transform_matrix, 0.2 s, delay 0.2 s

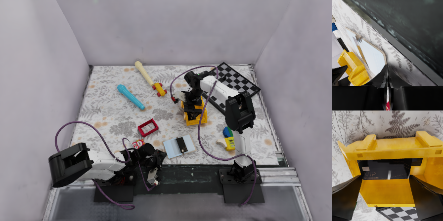R 362 -103 67, -6 23 -97, 100 8 -4, 85. L 111 63 11, 11 -73 -67, -9 66 -74, 0. Camera -195 54 953, 53 0 -85, -1 -100 -1
right matrix: -0.067 0.996 -0.061 0.362 0.970 0.079 0.231 -0.103 0.235 -0.044 -0.971 0.067; gripper: 0.085
left matrix: -0.990 -0.089 0.109 0.111 -0.140 0.664 -0.734 0.063 -0.007 -0.742 -0.670 0.011; gripper: 0.000

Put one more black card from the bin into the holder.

right matrix: -0.081 0.996 -0.023 0.367 0.964 0.084 0.253 -0.106 0.254 -0.001 -0.967 0.088; gripper: 0.081
left matrix: -0.990 -0.093 0.104 0.111 -0.139 0.669 -0.730 0.064 -0.002 -0.737 -0.675 0.009
